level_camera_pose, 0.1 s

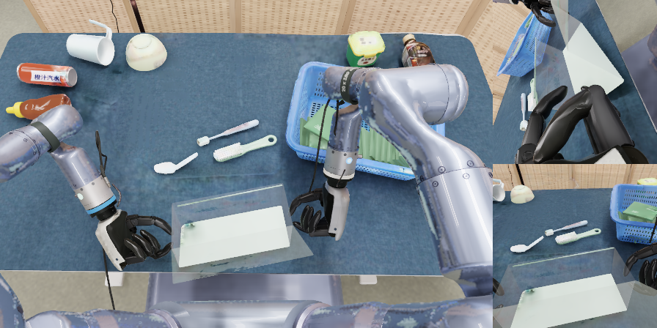R 94 729 251, -67 69 25, 44 65 -61, 17, tips -27 99 107, -49 114 132, -46 76 90, -56 72 72, -63 75 50. L -155 721 206, 86 41 30, -8 70 -71, 18, tips 20 96 109, 46 113 133, 39 78 82, 46 78 64, 56 80 46. Camera 795, 0 88 47, 100 0 0
R524682313433569525544565439017t500500500i500500500m500500500r500500500l500500500 L461680302586541530492570429018t500500500i500500500m500500500r500500500l500500500

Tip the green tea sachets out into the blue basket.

R521684312430567525541566438015 L463682302587539531494570429016t500500501i500501500
